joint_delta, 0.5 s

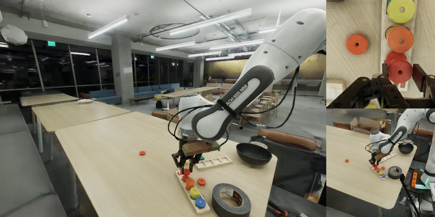R joints 4 5 11 -137 -3 143 46, 484 130 67, 0 0 -100, 48 88 0, 36. Camera 201 562 488, 68 -69 -25, -71 -70 -1

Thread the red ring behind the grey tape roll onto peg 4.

R500498500500502499500464
